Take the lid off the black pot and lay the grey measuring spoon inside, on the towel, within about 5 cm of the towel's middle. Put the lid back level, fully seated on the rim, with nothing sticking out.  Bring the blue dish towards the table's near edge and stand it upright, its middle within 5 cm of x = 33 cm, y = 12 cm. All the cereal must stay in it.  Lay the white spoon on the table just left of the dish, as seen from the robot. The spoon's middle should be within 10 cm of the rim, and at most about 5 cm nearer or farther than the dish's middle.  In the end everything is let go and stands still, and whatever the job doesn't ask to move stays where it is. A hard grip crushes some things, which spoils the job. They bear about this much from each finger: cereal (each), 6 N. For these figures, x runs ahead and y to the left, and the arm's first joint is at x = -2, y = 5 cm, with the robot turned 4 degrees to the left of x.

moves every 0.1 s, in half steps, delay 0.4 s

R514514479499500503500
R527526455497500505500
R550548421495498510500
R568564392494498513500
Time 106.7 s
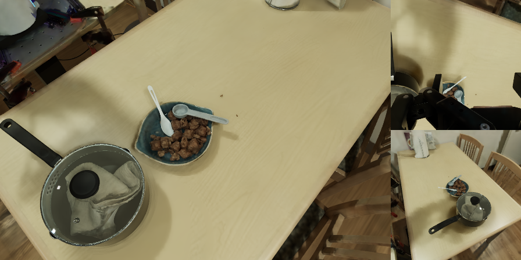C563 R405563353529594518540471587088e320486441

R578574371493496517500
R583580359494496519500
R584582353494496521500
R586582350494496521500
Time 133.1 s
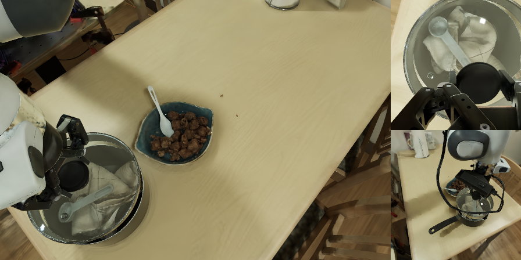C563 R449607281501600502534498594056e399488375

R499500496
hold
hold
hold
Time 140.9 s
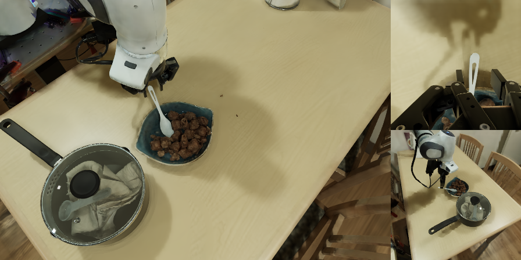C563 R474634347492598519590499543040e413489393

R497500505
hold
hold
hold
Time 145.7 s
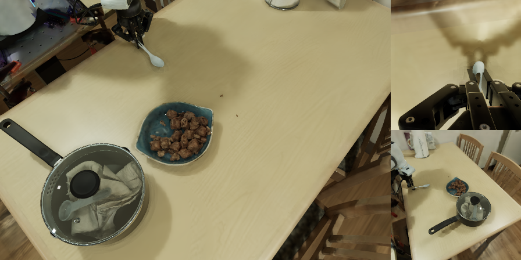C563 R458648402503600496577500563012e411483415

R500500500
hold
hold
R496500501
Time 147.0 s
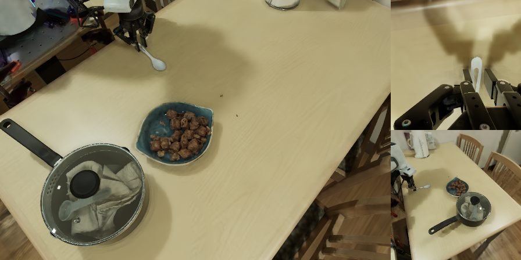C563 R459649402504600496577500563027e412485415

R518460431476434525500
R520468420475430525500
R522472407473430526500
R522478394471428526500
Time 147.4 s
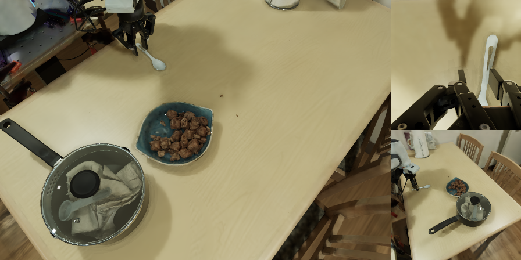C563 R460645393500600492570506572035e410483415

R525482389469428529500
R525484389469428529500
R528486392467428528500
R529486396467428528495
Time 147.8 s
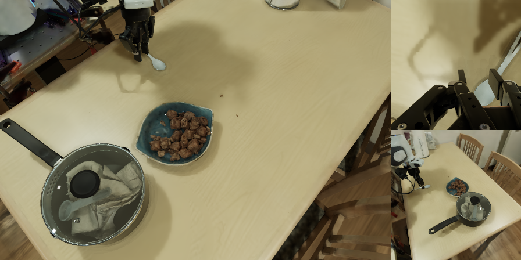C563 R463641384495598482544519588035e408482418

R528488400467428528495
R529488408467428528500
R531490414468426525500
R535492413471434522500
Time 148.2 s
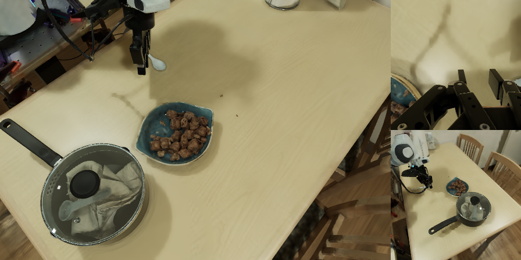C563 R466638367492593465503535594034e412485419

R537496406476444518500
R539504412483462512500
R538510418487476506500
R532510443492486502500
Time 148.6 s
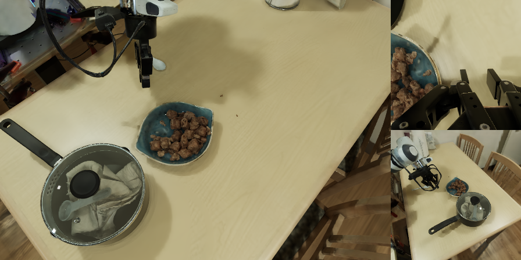C563 R468637354495587450466545582030e417489422

R524504463494490500500
R519500481497492499500
R516496491497492499500
R515492493497494499500
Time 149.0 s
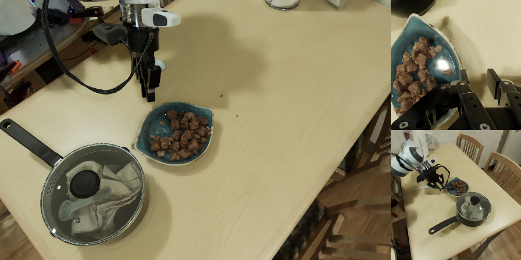C563 R471639343499583444450548572030e423495424

R513492494497494499500
R508492493
R504494494
R501498497
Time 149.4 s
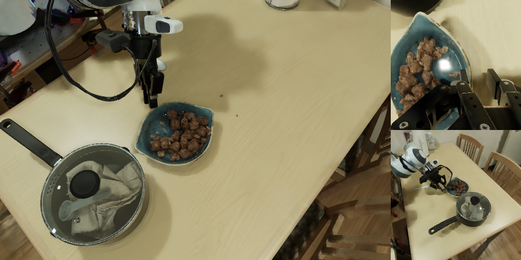C563 R473640340499582443448549570030e426498424

hold
hold
hold
hold
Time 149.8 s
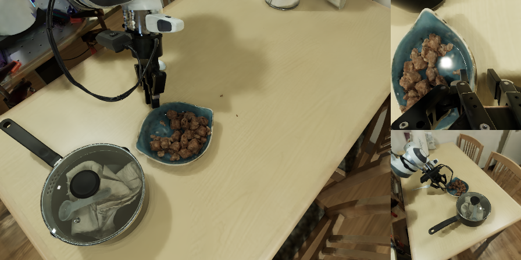C563 R474639340501581442446549568030e426498424

hold
hold
R506510498
R513522494
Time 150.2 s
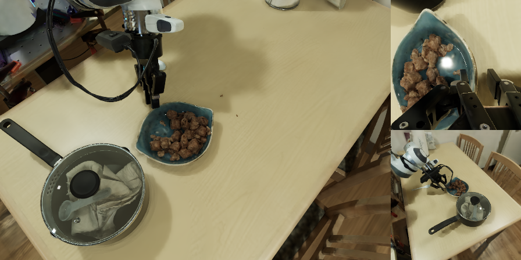C563 R474639339501581442447550569030e426499424

R516532491
R517540486
R513538487
R509534489
R506522494
R505516496
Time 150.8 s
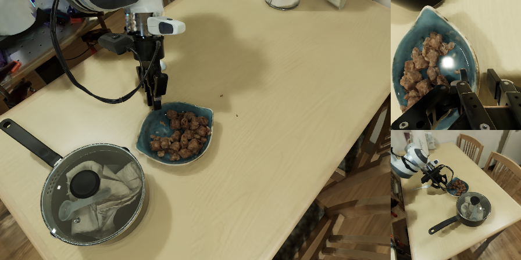C563 R475641339502581441447551568030e427501424

R504510501504504499500
R503508501506504498500
R503508501506504498500
R501506502504504499500
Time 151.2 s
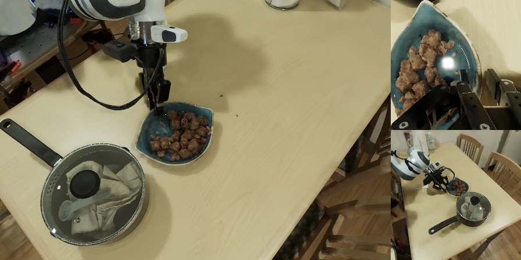C563 R476644337501580440446551567030e430505424

R501504502504504499471
R501500504502502499471
R501498504503500501474
R499496503501498502485
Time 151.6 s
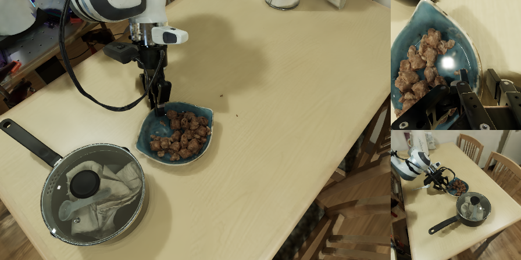C563 R476645337501581441447551568030e431505424

R498496501501498502495
R498496501501498502495
R498480501501500502495
R498464501
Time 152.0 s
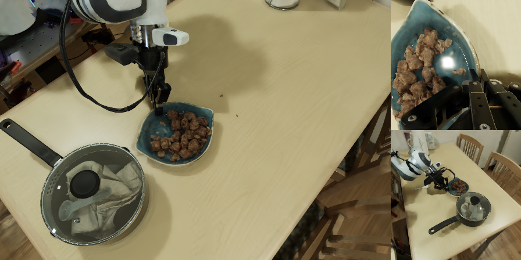C563 R477646337501581442448550569006e431505423

R488448514501504502495
R479436526500508500495
R453444557500520500495
R435456584500530500495
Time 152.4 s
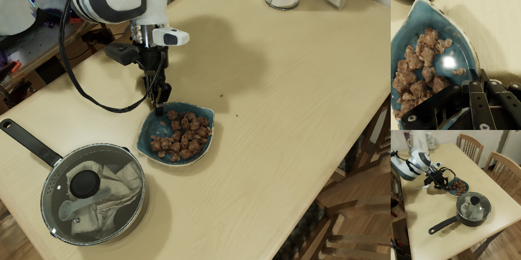C563 R477646337501581442447550569006e431505422

R421468606498536501495
R414476616497540499495
R411480615497542499495
R412480611497542497495
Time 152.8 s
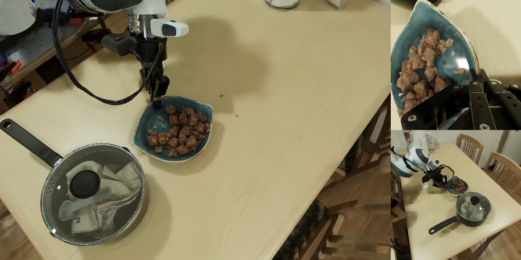C563 R476641339500582443449549570006e427499421

R412478604497544497495
R413478602495544497495
R413478600495546497495
R413478602495546497495
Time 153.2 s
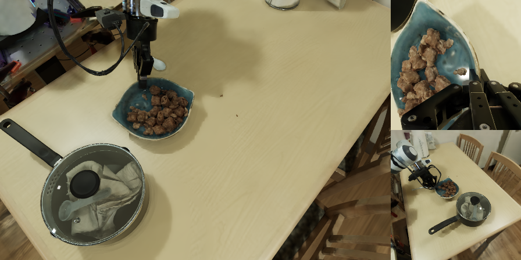C563 R464639357488582444462548579006e418491428

R415480595495546497495
R420482589493546498495
R438498562493534498495
R455514538493522498495
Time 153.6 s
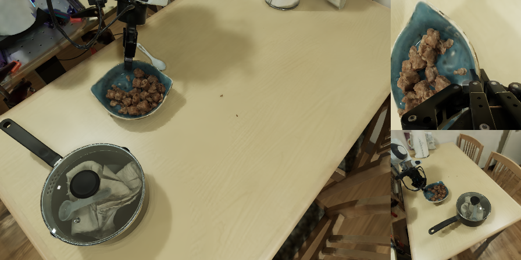C563 R452639373477582448478547585006e411486431

R473522513491514499495
R482526497491512499495
R492530488491510497495
R497534484491508497495
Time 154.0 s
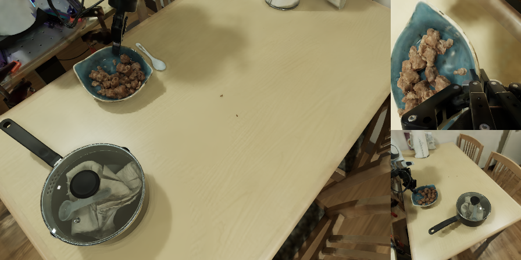C563 R443639387469583454492546588006e406483431

R498526482491508497495
R499520484491506497495
R499516484491506497495
R499512484491506497495
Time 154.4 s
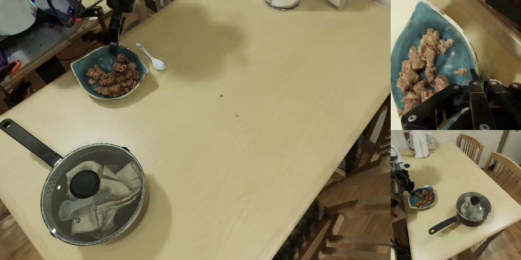C563 R440642390467583455494546589006e407484433

R499512484492506496495
R499512484492506496495
R499510484493504498495
R498508486494502500495
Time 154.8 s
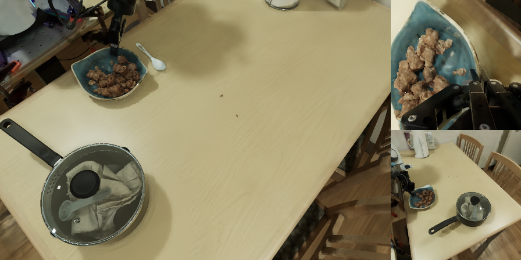C563 R440644389467583454495547588006e409485434

R499504490
R500500494
R501498497
R502496499
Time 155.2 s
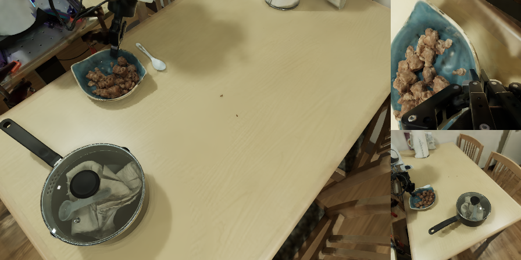C563 R440645388467582453498549587006e410486435

R503496501
R503496501
R503496501
R503496501
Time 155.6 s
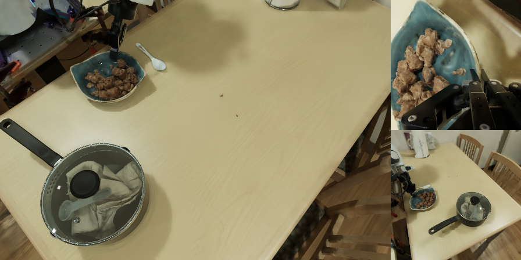C563 R440646387466581452498550587006e411488436

R503496501
hold
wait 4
R499498503502500499523
R499498503502500499523
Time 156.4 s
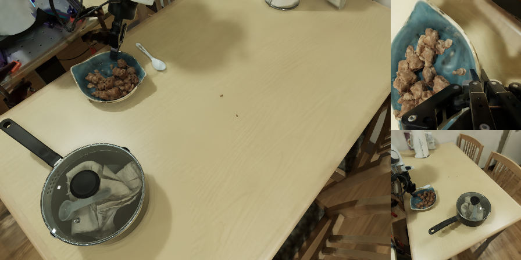C563 R440645387467581452498550586006e411488436

R499498503502500499521
R496498501500502500511
R495476512
R495454523
R493424530
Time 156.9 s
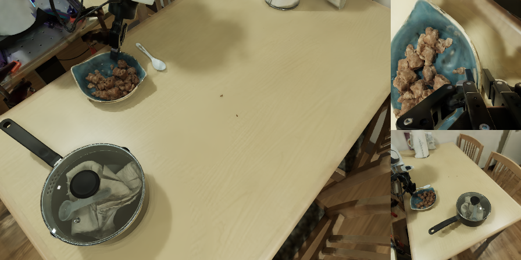C563 R440645387467581452497550587022e411487436

R490404535
R487382532
R485368526
R485380520
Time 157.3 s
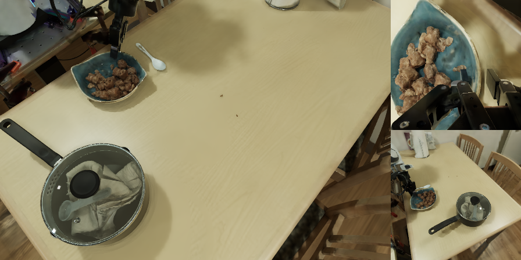C563 R441643388468581452497550587029e408485435

R484398516504504499500
R485434511
R485464507
R489484504
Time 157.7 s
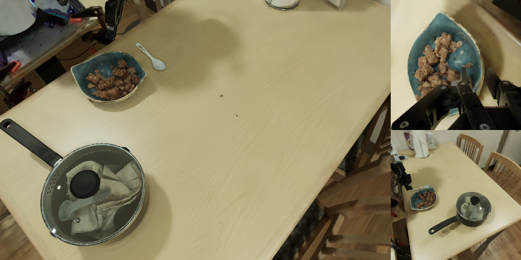C563 R442627392467580450496551586029e396476427

R489494499
R492496496494504502500
R495494497494504502500
R499494498
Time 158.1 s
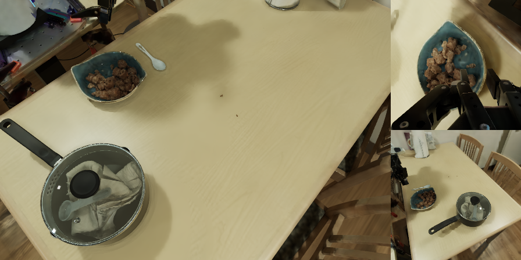C563 R441617394468583453496548588029e385471417

R502496499
R504496501
R504498501
R504498501
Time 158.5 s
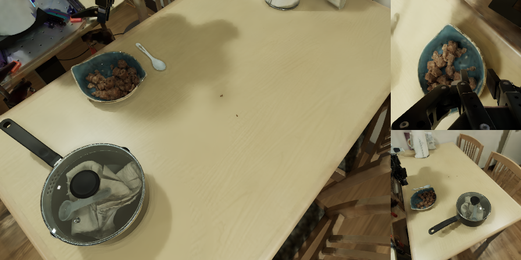C563 R439617393467582453497549587029e384471416

hold
hold
hold
hold
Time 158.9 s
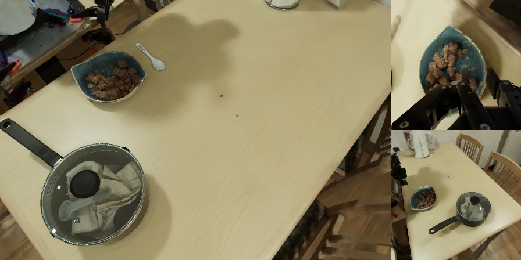C563 R439617393467581452498550587029e384471416

hold
hold
hold
hold
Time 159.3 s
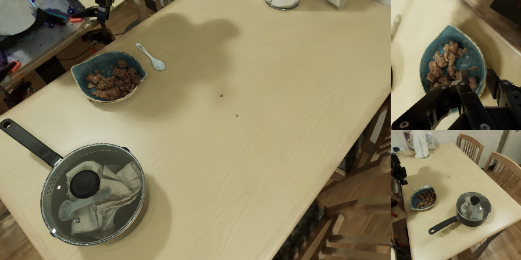C563 R440616394467581452497550587029e384471416

hold
hold
hold
hold
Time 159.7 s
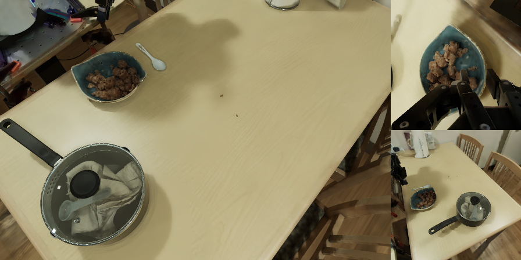C563 R440617394467581452497550587029e384471416

hold
hold
hold
hold
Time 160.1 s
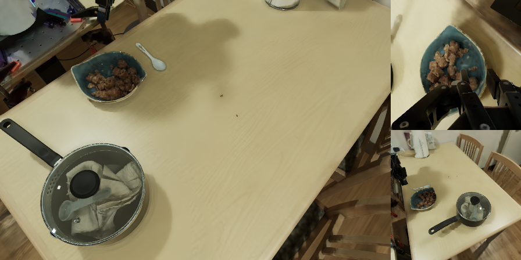C563 R440617393467581452497550586029e385471417

done
